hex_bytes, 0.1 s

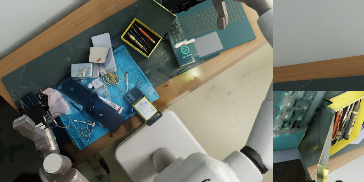R 159 962 426, -71 70 -11, -48 -59 -65, 24. L -370 895 72, -45 28 85, 88 -1 47, 70. Camera 1093, 0 99 11, 100 0 0

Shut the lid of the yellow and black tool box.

8317FF84E800800800A57800800800800800800000
